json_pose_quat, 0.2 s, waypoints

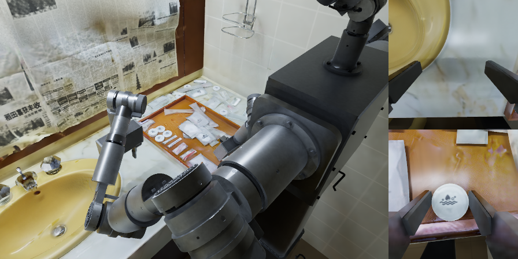R 326 -82 27, 43 -5 -90, -10 -100 1, 42. L 512 266 113, 12 -1 -99, 1 -100 1, 77. Camera -133 549 864, 53 -52 -67, -71 -71 0
{"right": {"position": [0.326, -0.082, 0.027], "rotation": [0.016, 0.974, -0.045, 0.219], "gripper": 0.042}, "left": {"position": [0.512, 0.266, 0.113], "rotation": [0.004, 0.998, 0.003, 0.059], "gripper": 0.077}}

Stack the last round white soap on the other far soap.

{"right": {"position": [0.334, -0.079, 0.047], "rotation": [0.009, 0.974, -0.033, 0.223], "gripper": 0.031}, "left": {"gripper": 0.076}}
